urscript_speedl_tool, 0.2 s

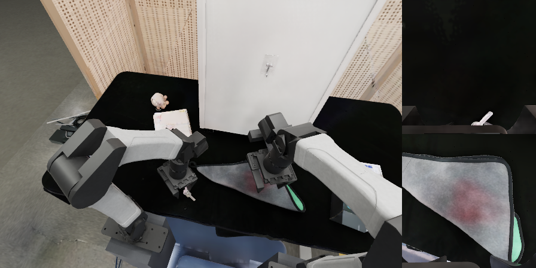R 197 613 277, -4 98 18, 98 0 21, 62. L -69 710 306, -16 99 6, 80 9 60, 44. Camera 725, -1 78 62, 100 1 0

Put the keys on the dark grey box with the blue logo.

speedl(in_tool([0.000, 0.000, 0.000, 0.00, 0.00, 0.00]), a=5) # right
rq_move(42) # right
speedl(in_tool([0.023, -0.008, -0.093, 0.00, 0.00, 0.00]), a=5) # left
rq_move(102) # left
